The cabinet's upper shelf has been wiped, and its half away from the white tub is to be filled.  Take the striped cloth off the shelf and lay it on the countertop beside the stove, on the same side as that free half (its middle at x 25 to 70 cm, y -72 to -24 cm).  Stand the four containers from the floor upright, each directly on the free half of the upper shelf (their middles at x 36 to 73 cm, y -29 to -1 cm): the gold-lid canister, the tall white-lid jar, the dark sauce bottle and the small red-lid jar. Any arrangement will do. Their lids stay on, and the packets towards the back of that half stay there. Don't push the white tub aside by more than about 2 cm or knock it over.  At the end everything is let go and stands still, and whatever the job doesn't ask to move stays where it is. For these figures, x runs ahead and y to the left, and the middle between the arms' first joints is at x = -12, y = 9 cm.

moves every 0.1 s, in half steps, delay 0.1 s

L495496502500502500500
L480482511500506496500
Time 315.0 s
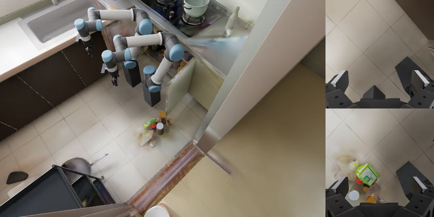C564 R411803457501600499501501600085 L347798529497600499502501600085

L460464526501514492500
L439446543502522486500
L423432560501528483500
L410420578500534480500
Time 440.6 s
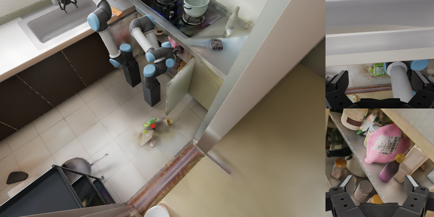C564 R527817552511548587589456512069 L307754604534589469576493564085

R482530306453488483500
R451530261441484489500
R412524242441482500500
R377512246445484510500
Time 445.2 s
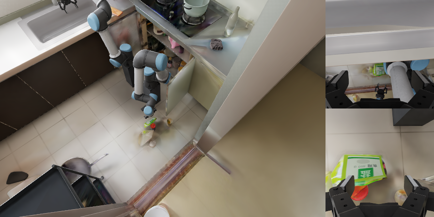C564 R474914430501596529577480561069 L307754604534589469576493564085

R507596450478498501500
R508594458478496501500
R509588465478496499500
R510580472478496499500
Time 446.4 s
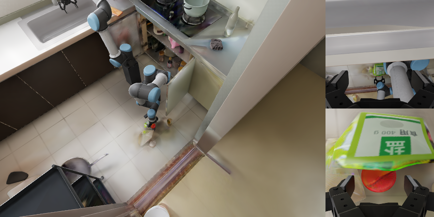C564 R478947418500600500574500567069 L307754604534589469576493564085

hold
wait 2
R503508499508500506500
R503512497516500514500
R502516495520500520500
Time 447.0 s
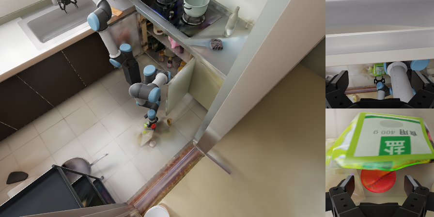C564 R478948418497600505574499567069 L307754604534589469576493564085

R501512494520500520500
R497518497512500512500
R496522498505500504500
R497516501
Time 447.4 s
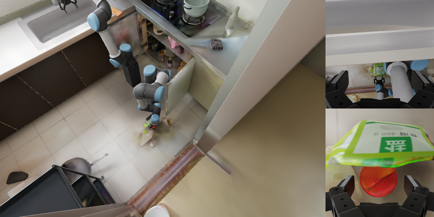C564 R478952418488598513574500567069 L307754604534589469576493564085

R498514499
R497514501
R497518501
R497512501
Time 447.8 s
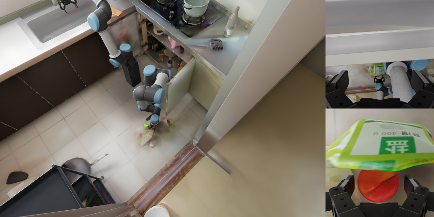C564 R478955418488598513574500567069 L307754604534589469576493564085

R496510498
R496506498
R498502499
R498500499
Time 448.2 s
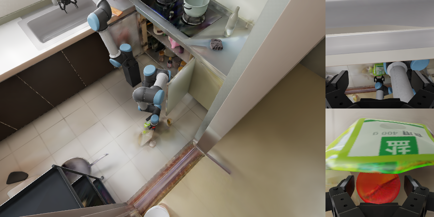C564 R478956418489598513574500567069 L307754604534589469576493564085

hold
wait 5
R500500500500500500460
R500500500500500500460
R500500500500500500460
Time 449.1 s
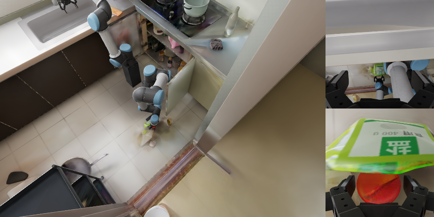C564 R478956418488598513574500567055 L307754604534589469576493564085

R500500500500500500460
R500500500500500500460
R500500500500500500460
hold
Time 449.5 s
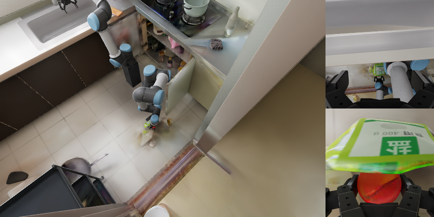C564 R478956418488598513574500567055 L307754604534589469576493564085

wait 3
R503494497
R509488495
R512480492
R512478492
R512474492
R511470494
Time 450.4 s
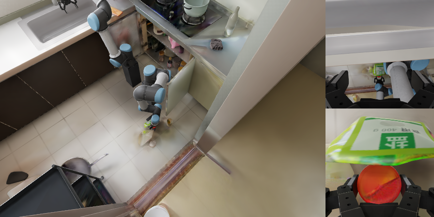C564 R479952417488598513574500567055 L307754604534589469576493564085

R511478496
R507488499
R504498502
hold
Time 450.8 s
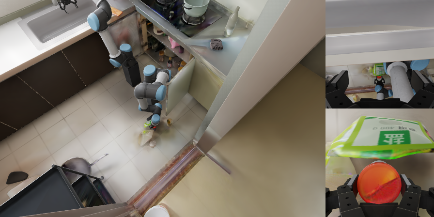C564 R481950416488598513574500567055 L307754604534589469576493564085

hold
R503486499
R501456494
R500414491
R501380494
R503360503
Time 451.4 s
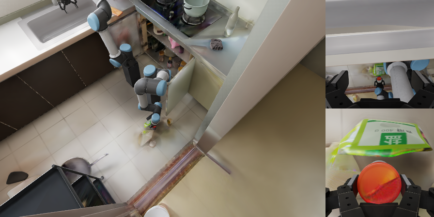C564 R481937415488598513574500567055 L307754604534589469576493564085

R507358514
R507370523
R508398526
R504434521
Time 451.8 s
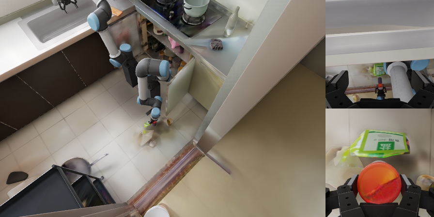C564 R482913418488598513574500567055 L307754604534589469576493564085

R504472511
R500494504
hold
hold
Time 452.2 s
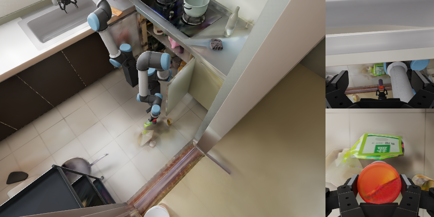C564 R482909420488598513574500567055 L307754604534589469576493564085

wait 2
R470508504501518503490
R401528520500558509490
R343544542502594516490
R356542547502588516490
R425522530502546510490
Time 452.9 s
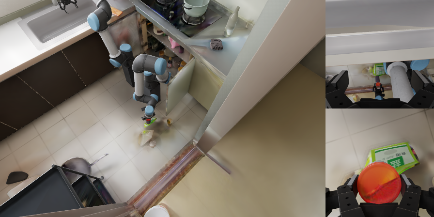C564 R460915425488597519596506528055 L307754604534589469576493564085

R481508509501512503490
hold
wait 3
R490510498498508499490
R465536495496530498490
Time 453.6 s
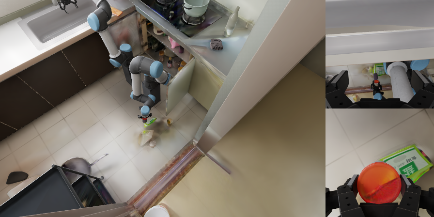C564 R458916427488597520597507522055 L307754604534589469576493564085

R434574495495560496490
R407608502494588495490
R394630512492602494490
R394638527492608494490
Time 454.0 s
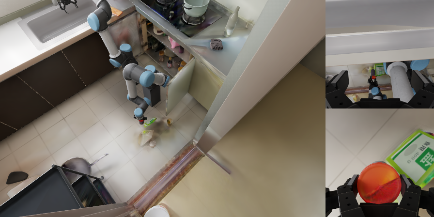C564 R443934427500598519596505474055 L307754604534589469576493564085

R408630535494600493490
R431608537496584494490
R457570527497554497490
R482532512498524499490
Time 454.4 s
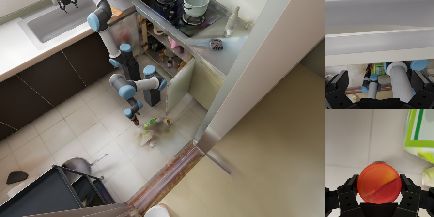C564 R429954433513598512569500427055 L307754604534589469576493564085

R495508502
hold
hold
hold
R500500500500500500518
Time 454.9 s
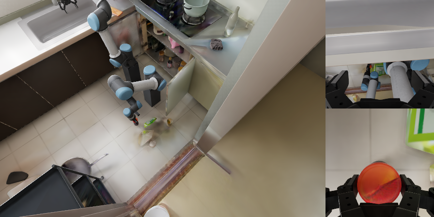C564 R428955434513599511567500426055 L307754604534589469576493564085

R500500500500500500518
R500500500500500500518
R500500500500500500513
hold
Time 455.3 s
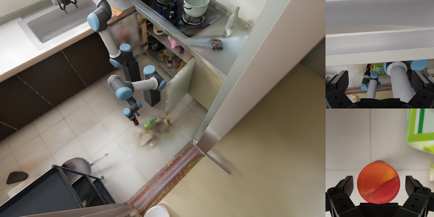C564 R428955434513599511567500426073 L307754604534589469576493564085

hold
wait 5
R500508500512500488500
R502516501521500477500
R502516501530500467500
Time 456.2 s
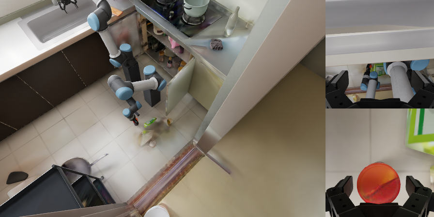C564 R429957434520596518567500426073 L307754604534589469576493564085

R502512501529500469500
R502510501530500467500
R502510501529500469500
R504510502528500467500
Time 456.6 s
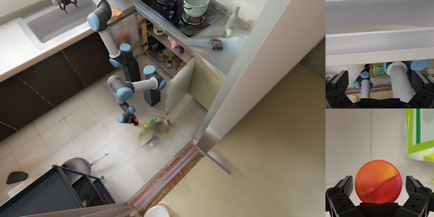C564 R429959434539585535567500426073 L307754604534589469576493564085

R503510503529500469500
R503512503530500467500
R501512503529500469500
R504510502528500467500
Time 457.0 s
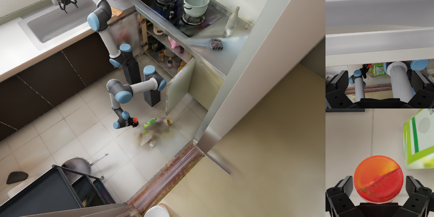C564 R429961434554568549567500426073 L307754604534589469576493564085

R504510502528500467500
R504510502530500467500
R504510502530500467500
R504510502529500469500
